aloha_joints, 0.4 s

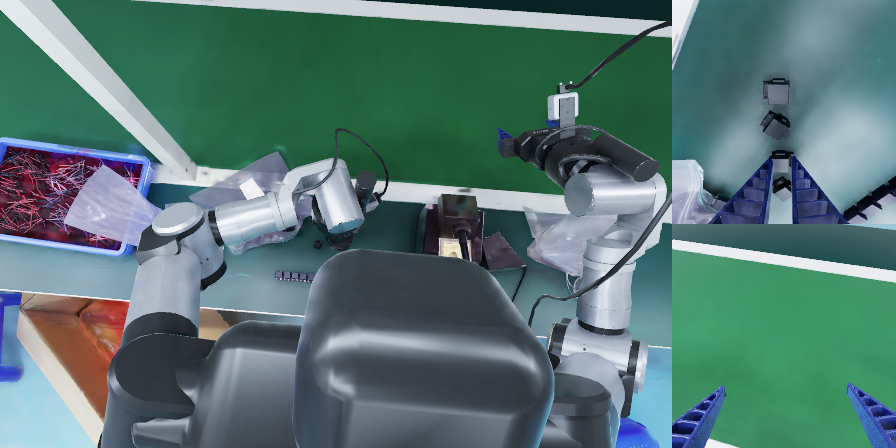R joints -24 -38 -11 -103 -45 68 -97, 541 -326 208, 78 20 -59, 26 -97 2, 103. L joints -55 27 -59 -91 51 92 77, 320 60 14, 0 1 -100, -82 -58 0, 17. Camera 81 28 972, 27 2 -96, 9 -100 0
[-0.958, 0.471, -1.023, -1.583, 0.891, 1.612, 1.339, 0.17, -0.413, -0.670, -0.184, -1.804, -0.786, 1.195, -1.697, 1.00]

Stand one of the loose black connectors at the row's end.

[-0.988, 0.577, -1.052, -1.742, 0.968, 1.634, 1.325, 0.03, -0.413, -0.670, -0.184, -1.804, -0.786, 1.195, -1.697, 1.00]
